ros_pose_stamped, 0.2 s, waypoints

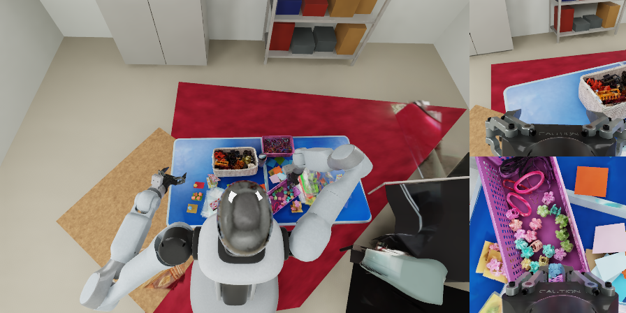R 399 -317 51, -17 3 -99, 93 34 -14, 21. L 417 316 242, 77 -24 -59, -30 -95 -1, 101. Camera -117 35 1432, 46 -2 -89, 0 -100 2
right_pose: {position: {x: 0.3993, y: -0.3168, z: 0.0506}, orientation: {x: -0.571, y: -0.816, z: 0.034, w: 0.078}}
right_gripper: {position: 0.0210}
left_pose: {position: {x: 0.4168, y: 0.3165, z: 0.2423}, orientation: {x: 0.881, y: -0.137, z: 0.449, w: 0.066}}
left_gripper: {position: 0.1010}

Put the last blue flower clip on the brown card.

right_pose: {position: {x: 0.3993, y: -0.3068, z: 0.0906}, orientation: {x: -0.572, y: -0.816, z: 0.035, w: 0.080}}
right_gripper: {position: 0.0085}
